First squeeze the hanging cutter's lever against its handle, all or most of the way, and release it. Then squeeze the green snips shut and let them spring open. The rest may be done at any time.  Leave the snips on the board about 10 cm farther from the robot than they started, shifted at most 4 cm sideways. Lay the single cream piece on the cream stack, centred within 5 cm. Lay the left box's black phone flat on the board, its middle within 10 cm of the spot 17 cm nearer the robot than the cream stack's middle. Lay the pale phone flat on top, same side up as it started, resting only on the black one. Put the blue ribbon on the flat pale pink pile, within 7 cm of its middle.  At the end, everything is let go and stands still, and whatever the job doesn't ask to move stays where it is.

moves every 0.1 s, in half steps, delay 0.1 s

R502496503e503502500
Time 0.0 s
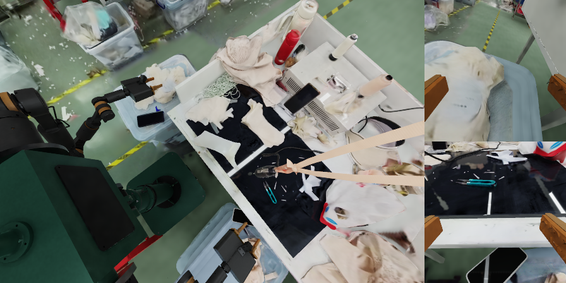C577 R542673195571540558563502422072e441679104 L428680372573535558568472432072e327690280

R508486511505500497500e513504501
R517472524513498491500e523506498
R524460537517498486500e536510499
R528448546520496483500e553514502
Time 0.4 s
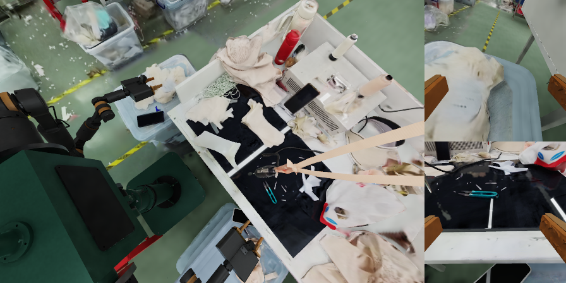C577 R545668199573532561563504423072e446680104 L428680372573535558568472432072e327690280

R526434555523492481500e566514503
R526426560525490480500e576514503
R518418571528484478500e584510504
R509414575528478478500e589506505
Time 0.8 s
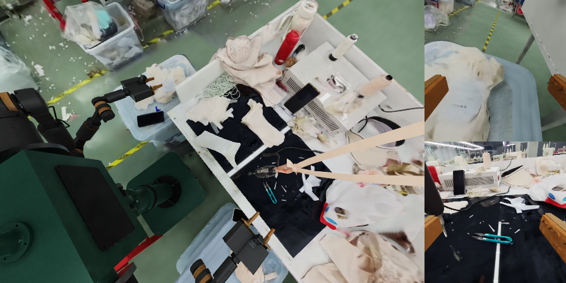C577 R551650213570504571571509430072e463683105 L428680372573535558568472432072e327690280

R499418574525472477500e594500505
R489426574521470478500e598492504
R480436573518466480500e601486504
R472450568513462484500e596480503
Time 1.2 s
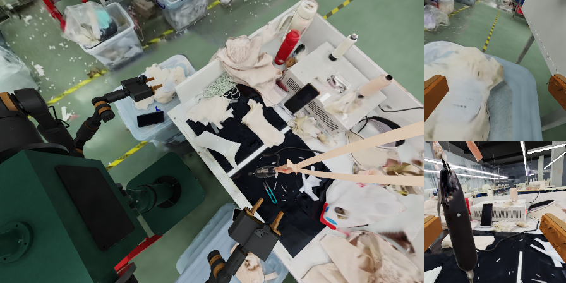C577 R549633230550480584587507451072e484681105 L428680372573535558568472432072e327690280

R473468563504460485500e596474503
R475480555498460487500e591468504
R481498545490464490500e586462500
R488514535484468494500e579458498
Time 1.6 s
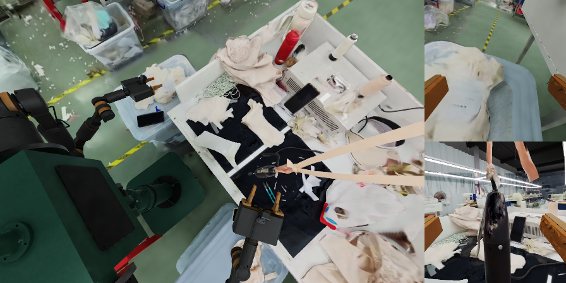C577 R544629242521478595598499479072e503675106 L428680372573535558568472432072e327690280

R496526525480472497500e568458499
R508532514477478499500e559458497
R513534505477482502500e551460496
R520534501478486503500e543462494
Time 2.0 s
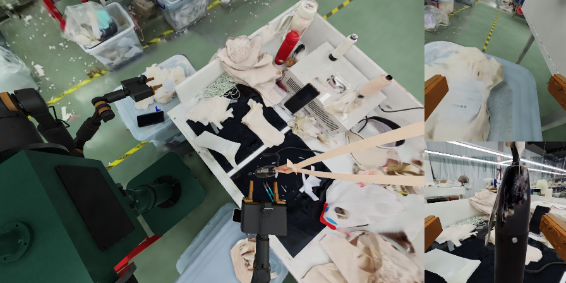C577 R545635245502494600600497498072e517666105 L428680372573535558568472432072e327690280

R522532497478490503500e537466496
R520526493482494503500e525474497
R517520493488498504500e517482496
R508512497492500503500e509490499
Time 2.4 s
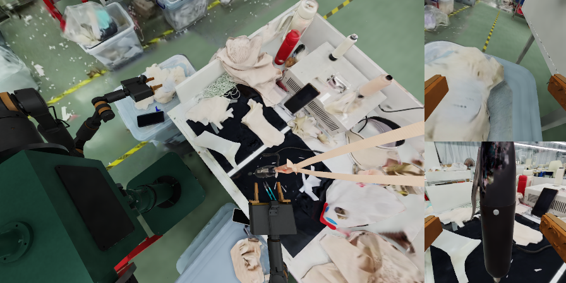C577 R550641244497507600600500503072e523660104 L428680372573535558568472432072e327690280

R500506500e503498500
R497504502
R497502502
R496502501
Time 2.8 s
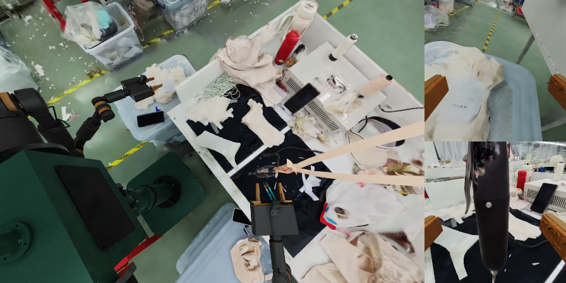C577 R550641244497508600600500503072e524659104 L428680372573535558568472432072e327690280

R496504501
R497502502
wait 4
R498500511
R495502521
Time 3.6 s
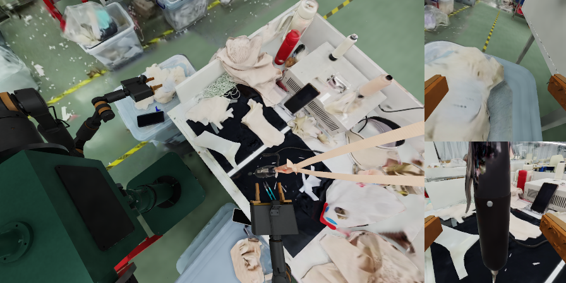C577 R550642244497509600600500503072e524659105 L428680372573535558568472432072e327690280

R496500515
R496500515
R495502518
R496500515
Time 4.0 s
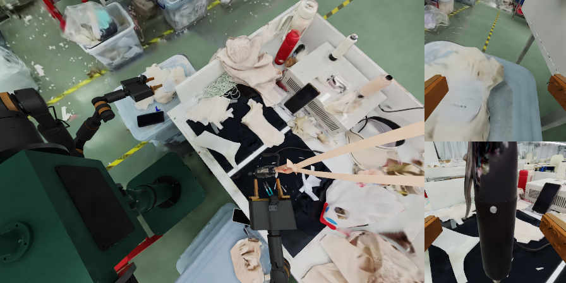C577 R549642248497509600600500503072e526659107 L428680372573535558568472432072e327690280

R496500515
R496500515
R498500514
R496500512
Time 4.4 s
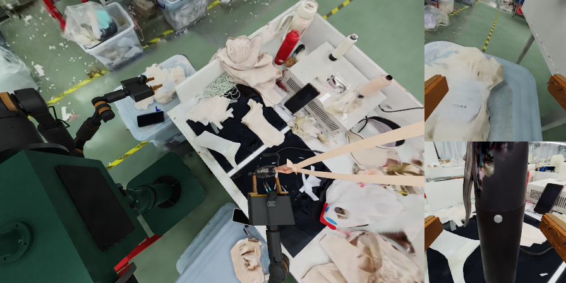C577 R548642251497509600600500503072e527659109 L428680372573535558568472432072e327690280

R497500507
R499500506
R499500508
R497500510
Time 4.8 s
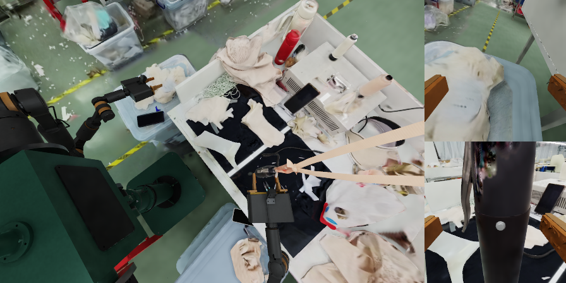C577 R548642253497509600600500503072e528659111 L428680372573535558568472432072e327690280

R499500508
R497500507
R497500507
R497500507
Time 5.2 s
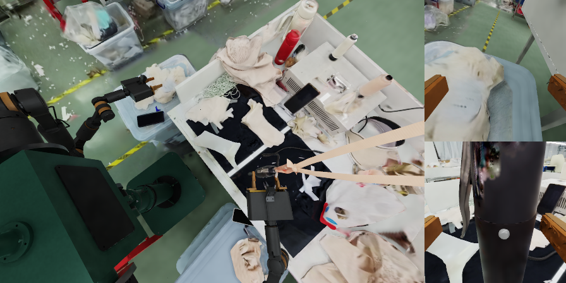C577 R547642255497509600600500503072e528659112 L428680372573535558568472432072e327690280

hold
R501500504500500500495
R503500505500500500495
R502500506500500500491
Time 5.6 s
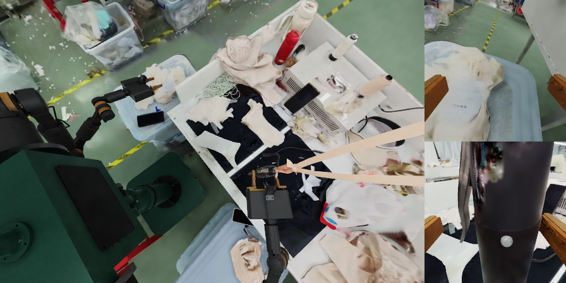C577 R548642256497509600600500503069e529659113 L428680372573535558568472432072e327690280

R502498506500500500491
R502498506500500500491
R502500506500500500491
R502500503500500500491
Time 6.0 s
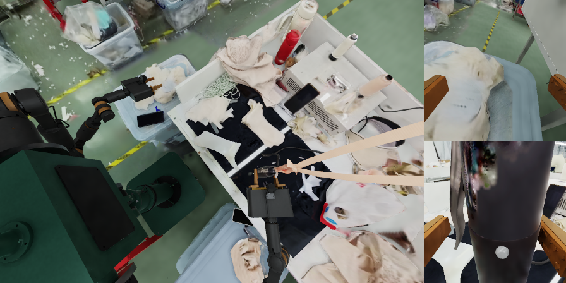C577 R548642257497509600600500503056e530659114 L428680372573535558568472432072e327690280

R504498502500500500491
R504498502500500500491
R503498500500500500491
R500498500500500500491
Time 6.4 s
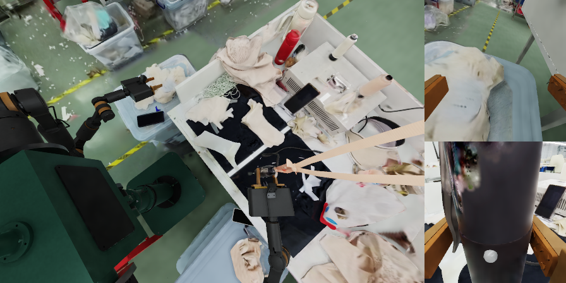C577 R549642257497509600600500503044e530659115 L428680372573535558568472432072e327690280

R500500500500500500491
R500500500500500500492
R500500500500500500495
R500500500500500500495
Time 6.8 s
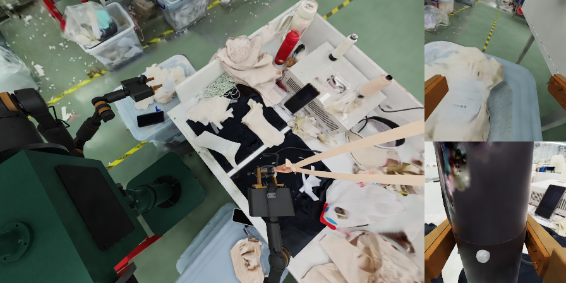C577 R549642257497509600600500503041e530659115 L428680372573535558568472432072e327690280

R500500500500500500520
R500500500500500500520
R500500500500500500512
hold
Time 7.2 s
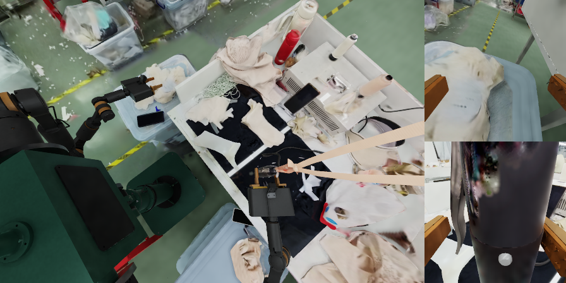C577 R549642257497509600600500503061e530659115 L428680372573535558568472432072e327690280

hold
hold
hold
R495502493500500500512
R491504487500500500512
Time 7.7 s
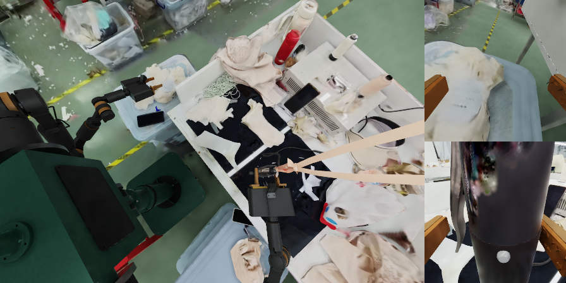C577 R548642257497509600600500503068e530659114 L428680372573535558568472432072e327690280

R492502489500500500505
R499500488
R501498487
R501498487
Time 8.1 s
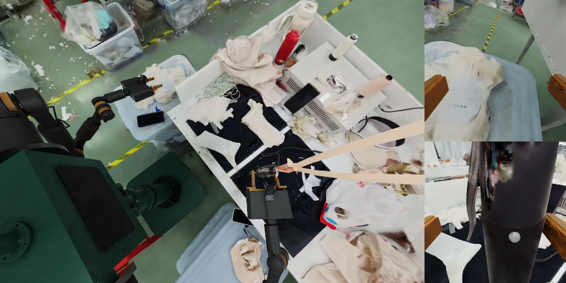C577 R547642254497509600600500503073e529659112 L428680372573535558568472432072e327690280

R499498488
R500496490
R501498492
R501498492
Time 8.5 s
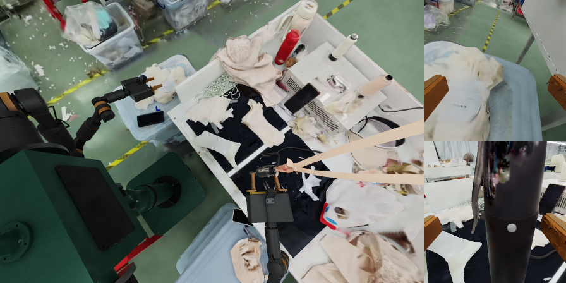C577 R547641252497509600600500503073e528659110 L428680372573535558568472432072e327690280

R501498492
R501498492
R500498493
R499498496
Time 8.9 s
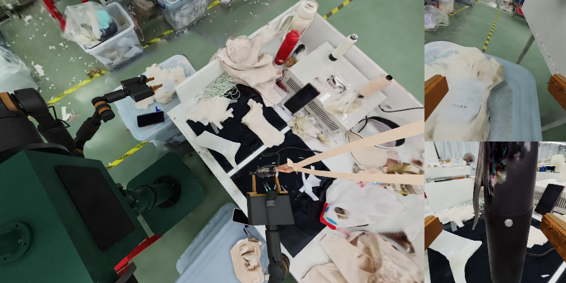C577 R547641251497509600600500503073e527658109 L428680372573535558568472432072e327690280

R499500496
R501500494
R501498494
R500498493
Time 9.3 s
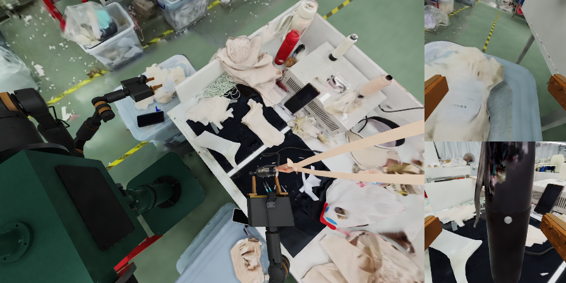C577 R547641250497509600600500503073e527658108 L428680372573535558568472432072e327690280

R500498493
R501498494
R501498494
R501498494
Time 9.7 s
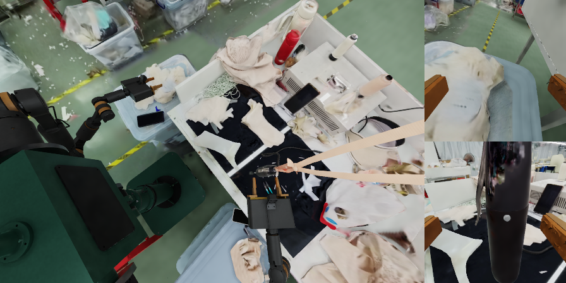C577 R548640248497509600600500503073e527658107 L428680372573535558568472432072e327690280

R499500496
hold
hold
hold
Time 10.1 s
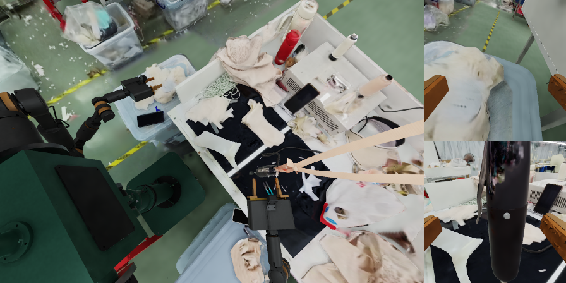C577 R547640248497509600600500503073e527657107 L428680372573535558568472432072e327690280

hold
R503510500495496496500e505498504
R513540501483488490500e521486512
R527566496471480484500e535472519
R538570485465478481500e541464523
R537558476468480486500e537464521
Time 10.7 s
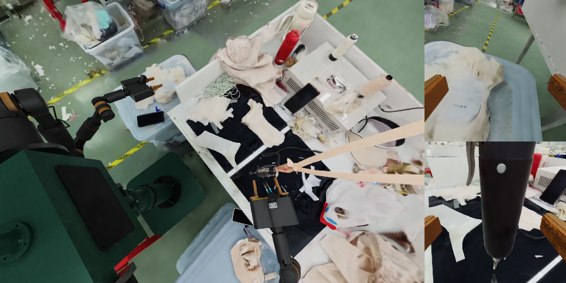C577 R551653246485529595598492518073e531654109 L428680372573535558568472432072e327690280

R529532479481488491500e524474513
R513510491492496496500e510490503
R504500499
hold
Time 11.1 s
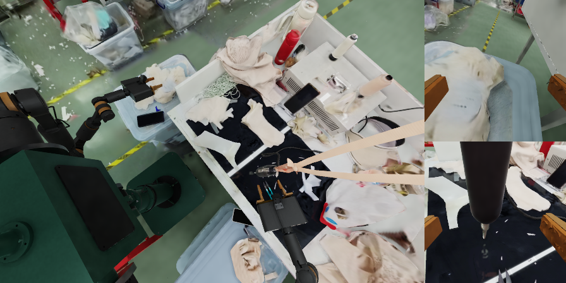C577 R555657243482538591597489524073e536650111 L428680372573535558568472432072e327690280

hold
hold
R503518500494496499500e506496508
R515562497476488497500e525480529
R533598484458480496500e543460550
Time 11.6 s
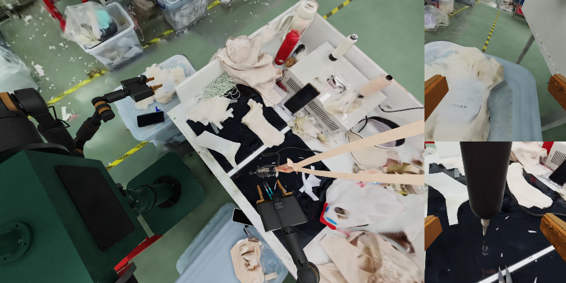C577 R557663242478546586595491529073e538647114 L428680372573535558568472432072e327690280

R549600468452478495500e549448559
R553580457456482497500e541446552
R539544465472490498500e526462533
R519510489490496497500e509484513
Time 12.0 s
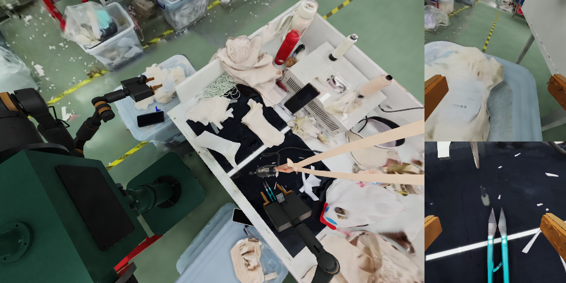C577 R566680235470570565590500543073e546639123 L428680372573535558568472432072e327690280

R504502499
hold
hold
hold
R498508501500502500464
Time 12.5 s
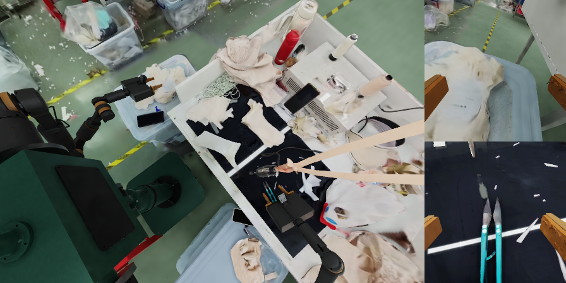C577 R566680235469571564590500543073e546637124 L428680372573535558568472432072e327690280

R498516501500502500464
R498514501500500500473
R498514501500502500484
R498514501500502500495
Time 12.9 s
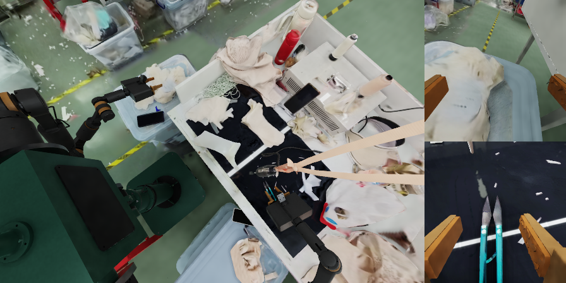C577 R566683235471570565591499542040e546639124 L428680372573535558568472432072e327690280

R498514501e493522507
R500512503e491522509
R498510504
R498510501
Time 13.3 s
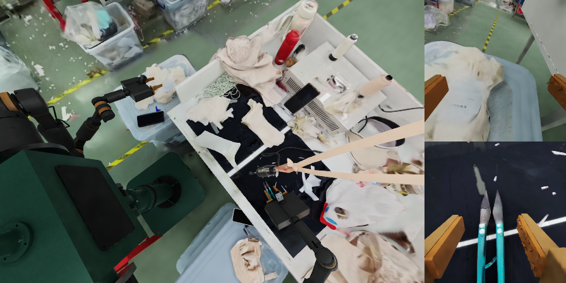C577 R566686236470571564591500542038e545641125 L428680372573535558568472432072e327690280

R498508501500502500500
R498506501
R498506501
R500506500
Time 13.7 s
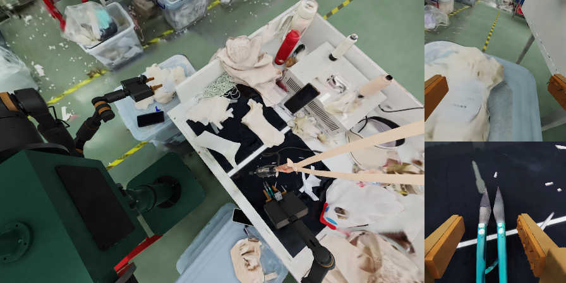C577 R566687236471571564591500541038e544642125 L428680372573535558568472432072e327690280

R502506499
R500506500e495514506
R500506500e493516507
R500504503
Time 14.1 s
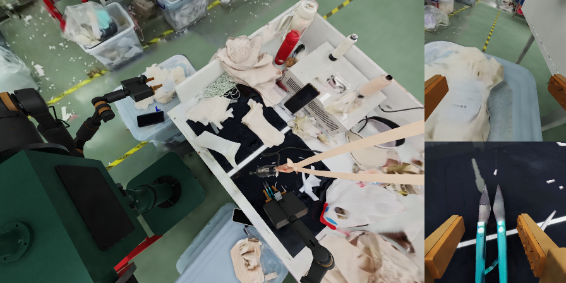C577 R566688236471570565591499541038e544644125 L428680372573535558568472432072e327690280

R498502501500500500462
R500500500500500500463
R500502500500500500472
R500502500500500500484
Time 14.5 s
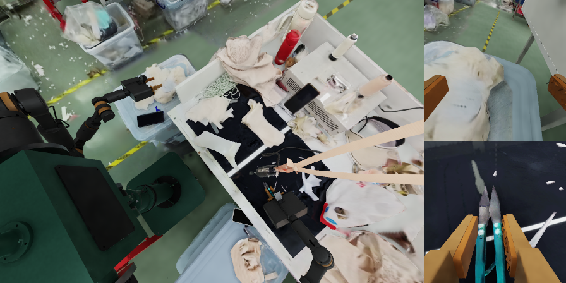C577 R566688236471570565591500541011e543645126 L428680372573535558568472432072e327690280

R500500500500500500490
R500500500500500500490
R500502500500500500490
R500492500
R500484500
R500490500
